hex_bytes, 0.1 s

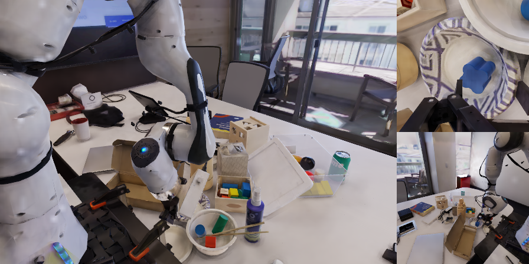R -68 585 595, 18 90 39, -38 43 -82, 66. Camera 638, -1 45 89, 100 2 0

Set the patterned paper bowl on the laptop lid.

80B7C58148538087FF40C
